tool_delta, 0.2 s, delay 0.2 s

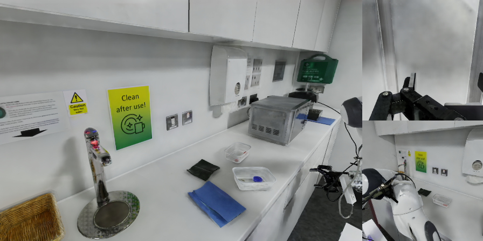R 742 628 837, -61 43 66, -28 -90 32, 87. Camera 539, 0 32 95, 100 0 0

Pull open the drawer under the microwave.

R498503500497500500500
